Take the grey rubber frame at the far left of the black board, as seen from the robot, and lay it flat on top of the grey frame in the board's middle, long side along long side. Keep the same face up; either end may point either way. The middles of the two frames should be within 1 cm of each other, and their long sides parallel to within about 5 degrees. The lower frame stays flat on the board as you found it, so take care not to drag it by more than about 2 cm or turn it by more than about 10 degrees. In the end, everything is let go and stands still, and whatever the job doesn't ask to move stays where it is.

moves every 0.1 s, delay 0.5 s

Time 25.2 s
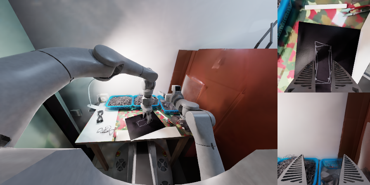C530 R561586405498523597600499502119e553600248 L515638367500600498549498413054e475504320 E500530

L504501502
L502502502
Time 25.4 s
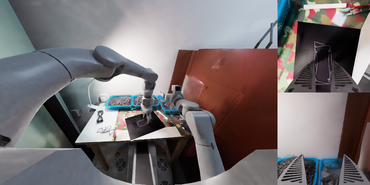C530 R561586405498523597600499502119e553600248 L515639367500600497548498412053e476505320 E500530

L501502502
L501503501
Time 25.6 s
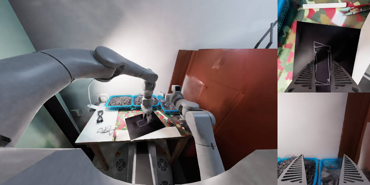C530 R561586405498523597600499502119e553600248 L515640367500600497548498412053e476505320 E500530

L501504501
L501504501
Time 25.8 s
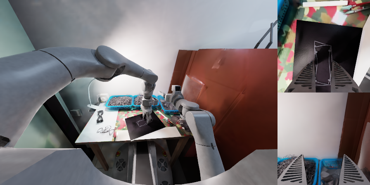C530 R561586405498523597600499502119e553600248 L515640367500600498548498412053e477505319 E500530

L500500500
hold
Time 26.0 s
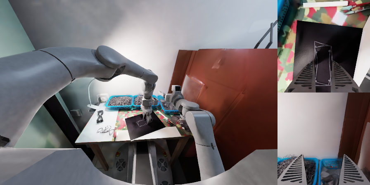C530 R561586405498523597600499502119e553600248 L515640367500600498548498412053e477505319 E500530

hold
hold
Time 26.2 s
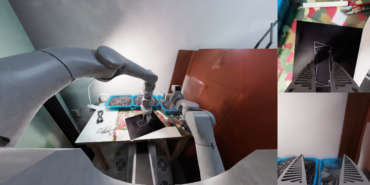C530 R561586405498523597600499502119e553600248 L515641367500600498548498412053e477505319 E500530

L501502501
L501503501
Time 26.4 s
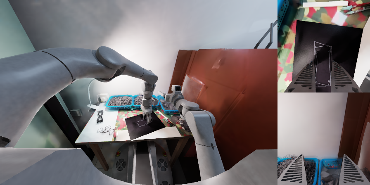C530 R561586405498523597600499502119e553600248 L515641367500600498548498412053e478505319 E500530

L501503500500500500495
L500503500500500500495
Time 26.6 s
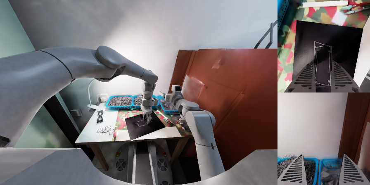C530 R561586405498523597600499502119e553600248 L515641367500600498548498412053e477505319 E500530

L500502500500500500495
L500502500500500500495
L500502500500500500495
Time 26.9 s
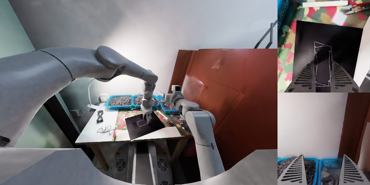C530 R561586405498523597600499502119e553600248 L515641367500600498548498412053e477505319 E500530

L500502501500500500495
L500502501500500500508
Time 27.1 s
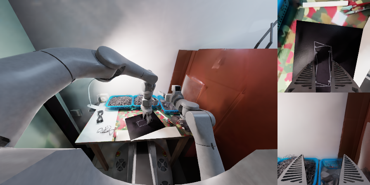C530 R561586405498523597600499502119e553600248 L515641367500600498548498412052e477505319 E500530

L500503500
L499503500
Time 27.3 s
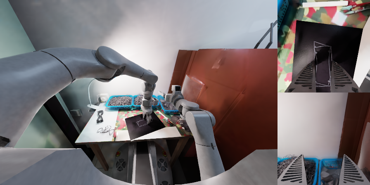C530 R561586405498523597600499502119e553600248 L515641367500600498548498412051e477505319 E500530

L499502500
L499502500
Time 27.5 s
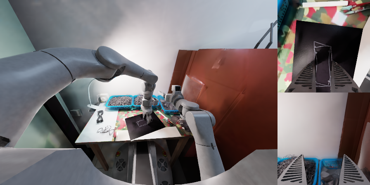C530 R561586405498523597600499502119e553600248 L515641367500600498548498412050e478505319 E500530

L499502500
L499502500
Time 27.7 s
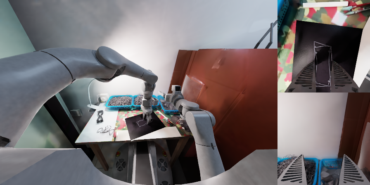C530 R561586405498523597600499502119e553600248 L516641367500600498549498413050e478506319 E500530

L499502500
hold
L499501500
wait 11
L499501500
L499500500
hold
hold
hold
hold
hold
hold
hold
hold
L500500500
hold
L499499500
hold
hold
hold
L500500500500500500495
L500500500500500500495
L500500500500500500495
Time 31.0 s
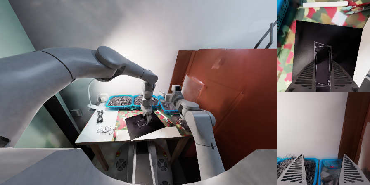C530 R561586405498523597600499502119e553600248 L515641367500600498548498412050e477505319 E500530

L500500499500500500495
L500500499500500500495
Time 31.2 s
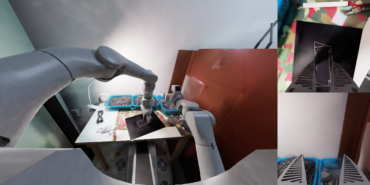C530 R561586405498523597600499502119e553600248 L515641367500600498548498412048e477505319 E500530

L500500499499500500495
L501500499499500500495
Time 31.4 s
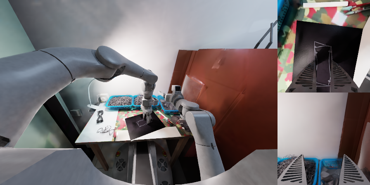C530 R561586405498523597600499502119e553600248 L515641367500600498548498412045e477505319 E500530

L499500501500500500495
L498501500500500500508
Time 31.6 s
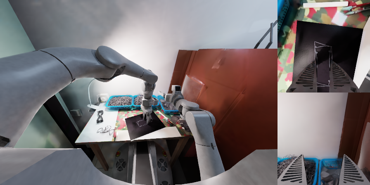C530 R561586405498523597600499502119e553600248 L515641368500600498548498412041e477505319 E500530

L499500500
L501500500
